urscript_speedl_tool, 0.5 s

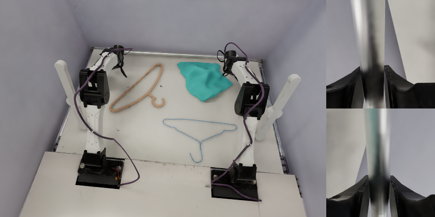R 513 765 583, 84 52 14, 46 -84 30, 23. L -380 762 621, -83 51 20, 44 84 -32, 22. Camera 856, 2 89 46, 100 -2 0

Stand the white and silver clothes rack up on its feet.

speedl(in_tool([-0.060, 0.067, -0.061, -0.09, 0.16, 0.29]), a=5) # right
rq_move(255) # right
speedl(in_tool([-0.060, -0.072, -0.057, 0.08, 0.17, -0.27]), a=5) # left
rq_move(255) # left
